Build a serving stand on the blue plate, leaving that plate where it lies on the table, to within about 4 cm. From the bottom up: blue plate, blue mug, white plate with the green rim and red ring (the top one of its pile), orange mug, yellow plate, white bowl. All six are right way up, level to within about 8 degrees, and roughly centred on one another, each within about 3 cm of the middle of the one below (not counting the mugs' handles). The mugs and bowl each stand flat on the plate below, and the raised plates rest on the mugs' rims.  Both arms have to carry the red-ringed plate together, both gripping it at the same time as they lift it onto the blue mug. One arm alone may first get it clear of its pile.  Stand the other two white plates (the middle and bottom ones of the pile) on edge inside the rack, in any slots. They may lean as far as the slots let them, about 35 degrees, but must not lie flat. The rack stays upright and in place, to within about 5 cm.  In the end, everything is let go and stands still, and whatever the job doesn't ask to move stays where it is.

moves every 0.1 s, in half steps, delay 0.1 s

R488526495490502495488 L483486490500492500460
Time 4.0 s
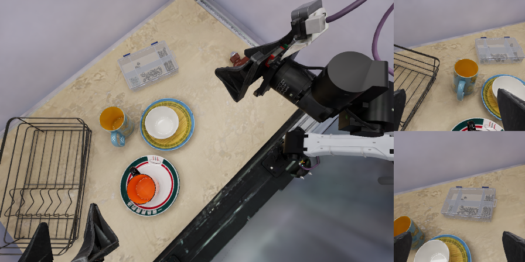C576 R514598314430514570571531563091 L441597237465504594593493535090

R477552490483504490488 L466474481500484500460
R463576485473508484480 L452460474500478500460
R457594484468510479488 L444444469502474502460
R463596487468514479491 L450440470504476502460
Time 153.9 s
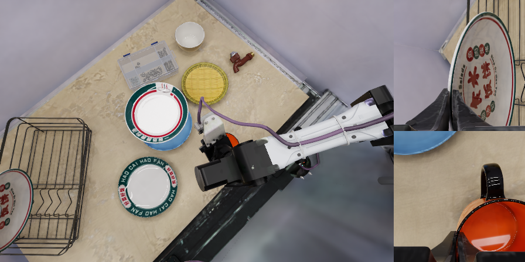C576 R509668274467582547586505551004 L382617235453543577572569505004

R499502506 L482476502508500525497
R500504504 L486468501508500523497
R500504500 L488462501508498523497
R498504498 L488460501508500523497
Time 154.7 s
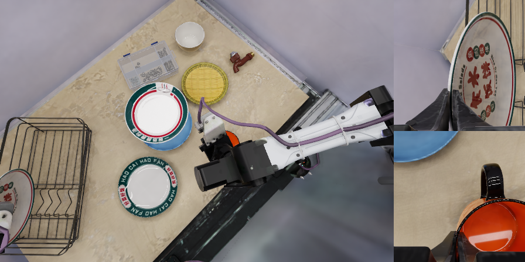C576 R509668276468580550586503550004 L380622236452542577570571505004

L492450501508500521497
L492450501508500521497
L492450499508500521497
L492450499506500521497
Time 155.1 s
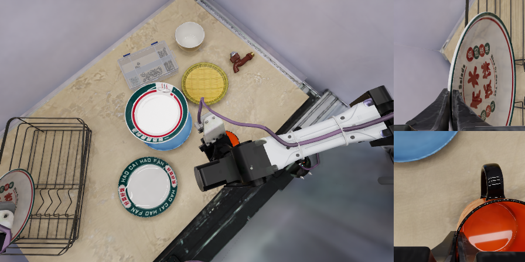C576 R509668276468580550586503550004 L380623236452541578569572505004

L494454499506500519497
L496464500505500514497
L496478502503498508497
L496490502
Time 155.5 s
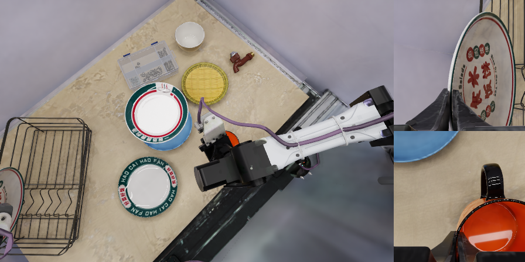C576 R509668276468580550586503550004 L380618236449535579564577507004

hold
L498504500
L498504500
hold
hold
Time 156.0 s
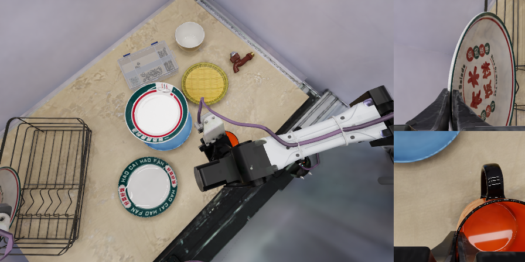C576 R509668276467580550586504550004 L379617236449534579563578508004

hold
hold
hold
hold
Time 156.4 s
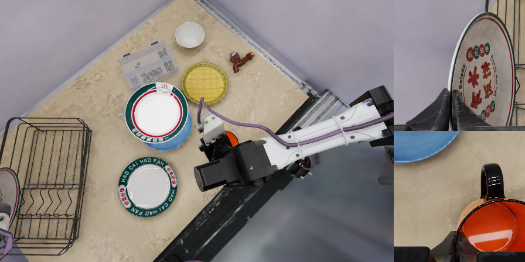C576 R509668276467580550586504550004 L379617235448534578562578508004

hold
R500474500500494500497 L497520506500502502497
R498446502500490500497 L495540510500500504497
R494416503500486500497 L491552509
R490394505498484502497 L489562507500500498497
R493388507498484500497 L488556505
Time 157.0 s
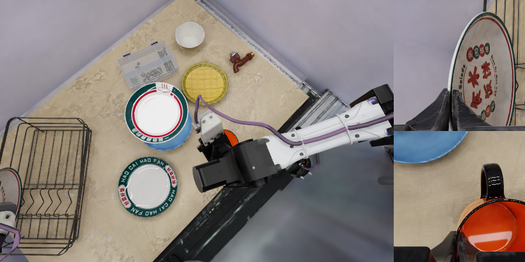C576 R507662275465579549584504554004 L378621236447534578562578508004

R505422508498488496497 L490534503
R503430514499488494497 L492530505502502498497
R496432518499488492497 L490530505502502496497
R484416519499488494497 L486538503503502492497
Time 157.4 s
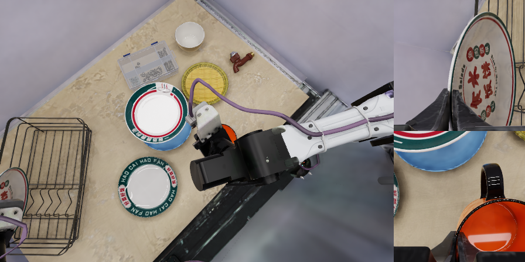C576 R504650275460579547581505559004 L377626236448535578563577507004

R483430513498490496497 L490536501503502492497
R473444514498486496497 L490538499503502490497
R466454519499484492497 L488536499503502488497
R449446528497482494497 L484540499503502486497
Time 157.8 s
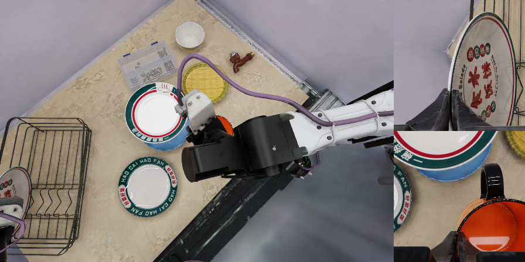C576 R499638278458579545577505563004 L375630237449537578566575507004

R456454520496484498497 L486534497503502488497
R450464520496480500497 L488524497503502490497
R444474519496476498497 L492510499505502492497
R423470528496472500497 L492508501505502492497
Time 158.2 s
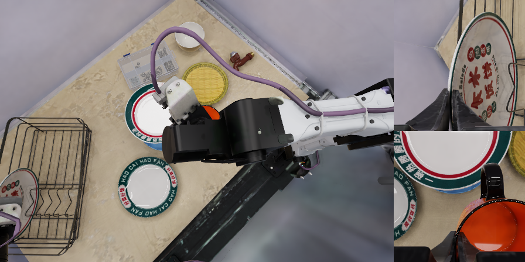C576 R492632282457580543573503568004 L373636237451541577570571507004

R434474522496478504497 L492504501504504494497
R432478522496474506497 L492500501504504494497
R426478520495472508497 L490496501506504495497
R405476526495468512497 L490496501507504493497
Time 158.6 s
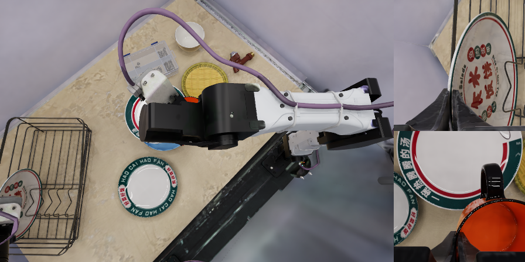C576 R483632287457582539567500574004 L372638237452543577572569507004

R418478525497476514497 L492496501504504494497
R418488523497472514497 L492498499504502494497
R416490521495470514497 L492500499503502494497
R410488522495470516497 L492502497503502492497
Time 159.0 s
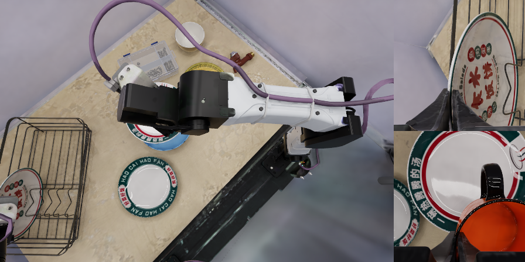C576 R474633291455583534559499581004 L371639237453543577574567507004

R414504523494472518497 L490502497503502492497
R433514514496476518497 L490504497503502492497
R449508506496480518497 L492502497503502492497
R462512501497486516497 L494502497503502494497
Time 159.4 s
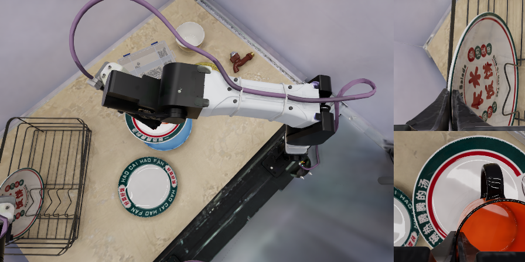C576 R465638295452583528550500587004 L370640237454544577575566507004

R468510501495490516497 L494500496504502494497
R474512502495494516497 L496498496504502494497
R478506502494494518497 L496498496504502494497
R478490502496496520497 L496498498502502496497
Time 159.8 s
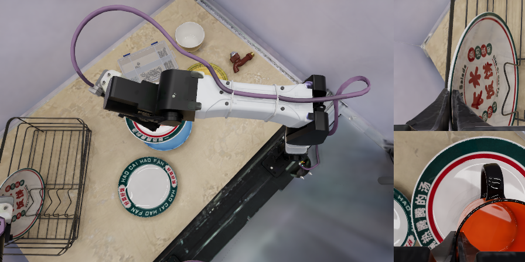C576 R463644294452584526547499589004 L370641237455545577576564507004

R478480502496496522497
R480484502496498518497
R482490502494498518497
R484496501495498516497 L498498500502502496497
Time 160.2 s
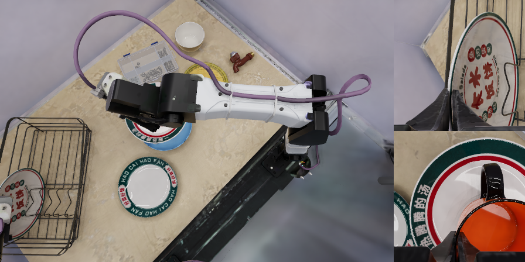C576 R462646295450582526546500589004 L369641237455545577577564507004

R486496501495498514497
R486496501495498512497
R484496501495498512497
R484496501495498512497
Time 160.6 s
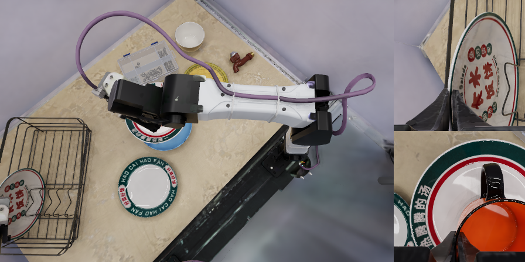C576 R462646295448581526546500589004 L369641237456545578577563507004

R486496501495498510497
R488496501493498509497
R488496501493498507497
R490496499495498508497
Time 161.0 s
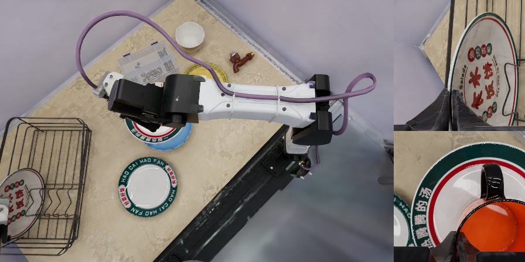C576 R461646295447581526546502589004 L369640237456545578577563507004

R494498497
R496498496
R496498496
R496498498
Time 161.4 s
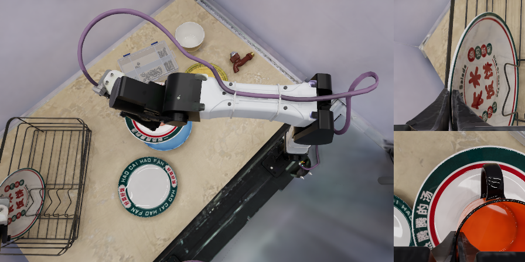C576 R461646295445580525545504589004 L369640237456545578578563508004

R496498498
R496498498
hold
R498498500500500500533 L500500500500500500526
R498498500500500500533 L500502500500500500526
R500498500500500500528 L500502500500500500523
R506502501 L502508498
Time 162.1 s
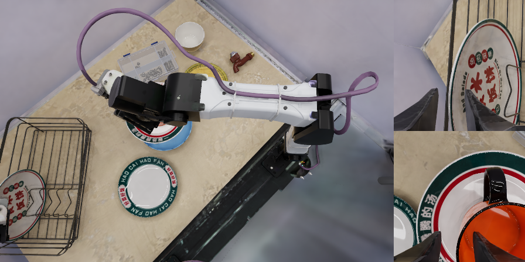C576 R459645295443579524544505589035 L369639237456544578577563508028

R508504501 L502510496
R508504501 L502510496
R508504501 L502510496
R508504501 L502510496
R508502501 L502510496
R506498501 L502510496
R504494500 L504510496
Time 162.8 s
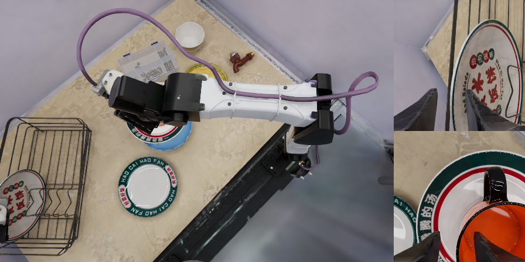C576 R460645295444579524544505589036 L369639237456544579577563508029

R506474499 L512504483
R506456499 L519496469
R510436495 L530488452
R515430493 L541476443
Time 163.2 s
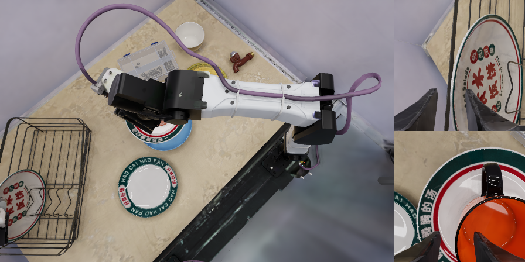C576 R461641294444579524544505589036 L369639235455544578577563509029

R527428494496506502500 L551472440501504492500
R534434497492510503500 L557474441501504484500
R556452507483520509500 L572482454507500466500
R573458512477526516500 L585484467510498455500
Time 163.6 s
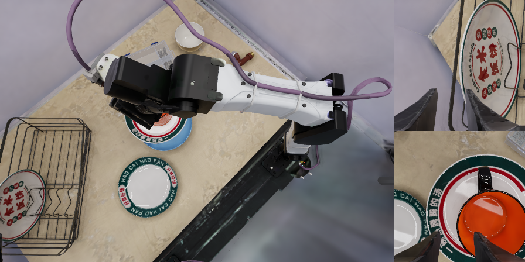C576 R463630294442578524546507589036 L373632225453543577577562512029

R590464524474532526500 L596478484515498447500
R594468530471534536500 L599468490519494445500
R553476519479524532500 L577474497514496457500
R536492521479524532500 L576482499514494455500
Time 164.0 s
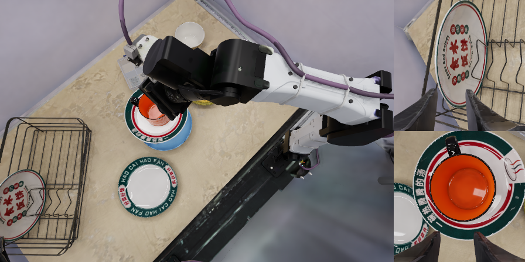C576 R479627298440576525558520579036 L384629221460547579587545517029

R528506522479524534500 L578486501514492453500
R526522520480520526500 L568490502512492457500
R536520527481522529500 L572484502514492459505
R528510528483522535500 L574484502514492459505
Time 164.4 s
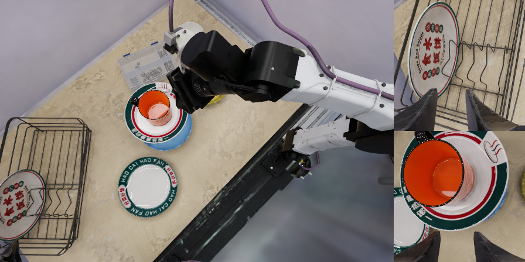C576 R488630302437573526565532569036 L393627220465549580593528524030

R528520526483520533500 L572486504513494461500
R532532529483522531500 L576490505514494459500
R525534530483520533500 L576496507514494459500
R526540528485520533500 L576502507512494459500
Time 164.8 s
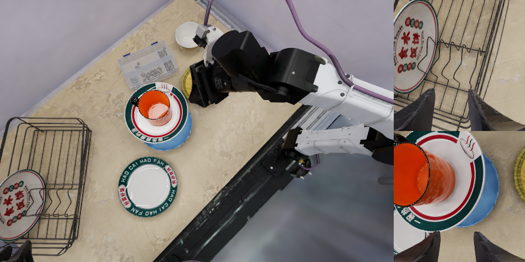C576 R496636307433568529569544557036 L401625219468550581595512530034

R527542530483522533500 L580512505512494455500
R527540530483522537500 L586526503512492451500
R522532528485518535500 L580534501510492451500
R524536528485520535500 L582544499508492449500
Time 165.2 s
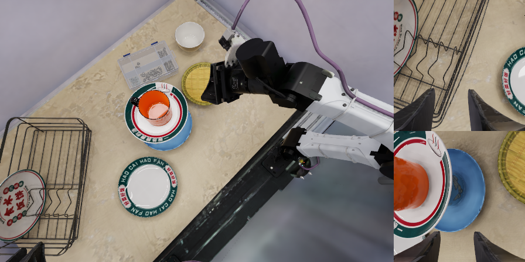C576 R504645311430564533571556543036 L410624219471549582593496536034

R524536528485518535500 L582546499508492449500
R520532524487516533500 L574548498508494453500
R524536526485518533500 L579554497508492451500
R524534524485518533500 L579558495508492451500
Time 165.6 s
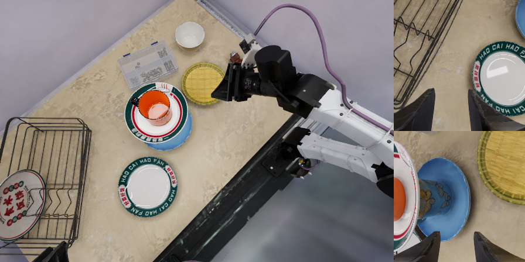C576 R511654316428559537569567528036 L419629218475551583589478540034

R522532522487516531500 L571558494506492454500
R528536524487516531500 L569564490506490454500
R528536524487516533500 L567568488506488452500
R526534524489514529500 L563566487504490454500
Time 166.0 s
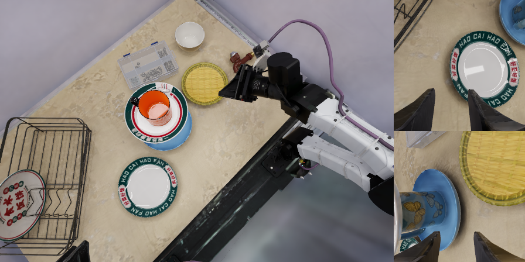C576 R516660319427555541565574515036 L427635216479552583583464543034

R528538522487516529500 L563570487504490452500
R528538522489514531500 L563570489504490452500
R528536522491514529500 L559568489506490456500
R532540525489516529500 L561570491506490452500
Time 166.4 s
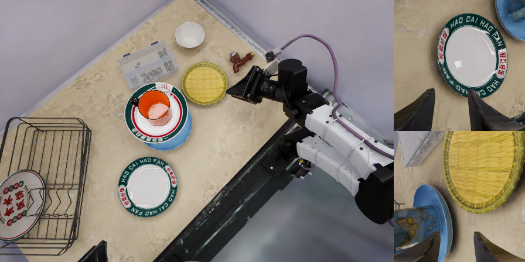C576 R524670325428550548556583498036 L435647213483555582570448549034

R530540523491514531500 L559570491506490450500
R522528520496510528500 L553560494506492456500
R521522518498510524500 L552558496506492452500
R513506517504506522500 L550556500508490451500
